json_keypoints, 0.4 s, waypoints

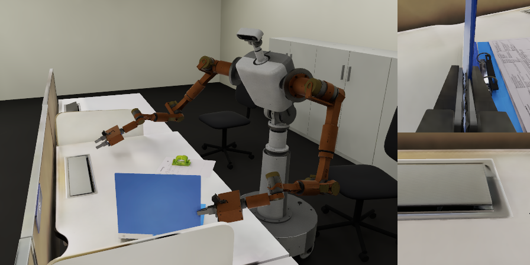R 908 -561 83, 88 -24 -40, -26 -96 0, 83. L 868 436 138, 77 -58 -25, -62 -78 -9, 0. Base. Camera 1508 1360 858, -53 -78 -34, -83 56 0
{"right": {"points": [802.4, -532.2, 131.0, 922.0, -511.4, 82.8, 894.8, -611.2, 83.2]}, "left": {"points": [774.8, 506.3, 168.0, 861.2, 428.3, 137.1, 873.9, 444.3, 139.0]}, "base": [0.0, 0.0, 0.000]}

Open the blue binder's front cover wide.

{"right": {"points": [802.5, -532.1, 130.8, 922.2, -511.0, 82.6, 894.9, -611.3, 82.9]}, "left": {"points": [788.8, 522.0, 160.1, 867.5, 434.6, 130.7, 889.6, 462.3, 128.8]}}
